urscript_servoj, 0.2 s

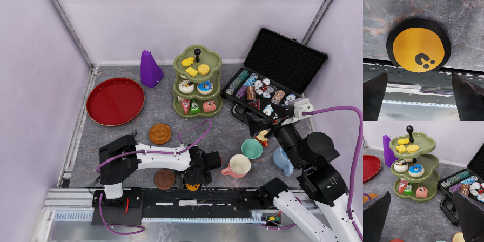R joints 30 26 52 -24 8 2, 200 -214 378, 93 37 4, 37 -93 -4, 87. L joints -76 105 67 -52 -6 -86, 59 -9 31, 8 2 -100, 18 -98 0, 86. Camera -163 5 954, 49 4 -87, 2 -100 -3
servoj([0.5176, 0.4453, 0.9067, -0.4148, 0.1446, 0.0436]) # right
rq_move(0) # right
servoj([-1.3273, 1.8391, 1.1741, -0.9049, -0.0961, -1.5039]) # left
rq_move(4) # left

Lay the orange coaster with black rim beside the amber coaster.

servoj([-1.3325, 1.8503, 1.1461, -0.8649, -0.0958, -1.4929]) # left
rq_move(2) # left
